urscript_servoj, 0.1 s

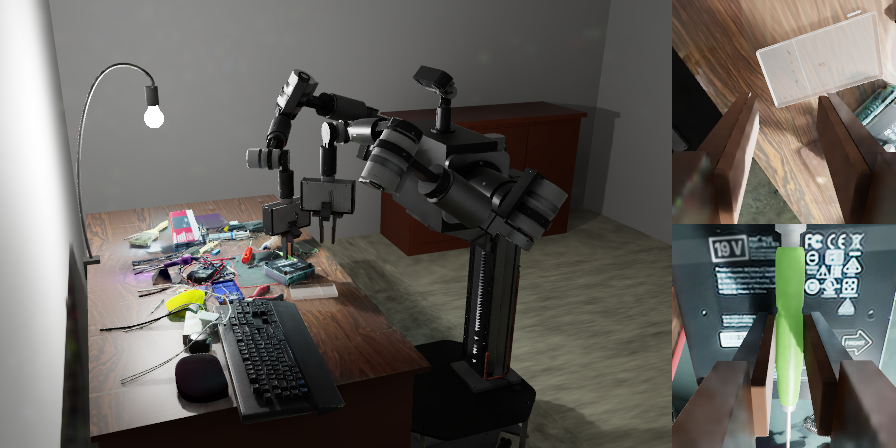R joints 18 102 -23 -61 119 76 -45, 464 -64 71, 0 0 -100, 93 36 0, 11. L joints -36 91 11 -93 -125 79 -148, 395 99 173, 2 0 -100, 88 -48 1, 24. Camera 947 1676 824, -32 -88 -34, -94 34 0
servoj([0.3095, 1.7844, -0.4025, -1.0678, 2.0727, 1.3333, -0.7787]) # right
rq_move(216) # right
servoj([-0.6227, 1.5889, 0.1991, -1.6241, -2.1773, 1.3730, -2.5816]) # left
rq_move(172) # left

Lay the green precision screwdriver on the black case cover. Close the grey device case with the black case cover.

servoj([0.2999, 1.7845, -0.4094, -1.0722, 2.0661, 1.3225, -0.7754]) # right
rq_move(238) # right
rq_move(175) # left
